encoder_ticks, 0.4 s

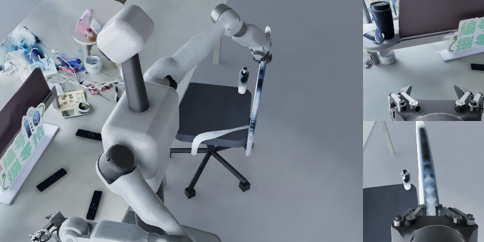R joints -11 -50 -109 74 145 -6 -18, -303 -867 248, 0 -59 -80, -100 -3 2, 17. L joints 116 -68 -71 -136 -24 34 31, 300 327 229, 78 -23 -58, -28 -96 0, 89. Camera -525 1119 1811, 22 -67 -71, -95 -31 0
1920,1481,809,2890,3700,1981,1844,17,3367,1274,1240,500,1776,2430,2400,89

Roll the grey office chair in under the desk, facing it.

1961,1534,849,2804,3701,1936,1874,0,3367,1274,1240,500,1776,2430,2400,89
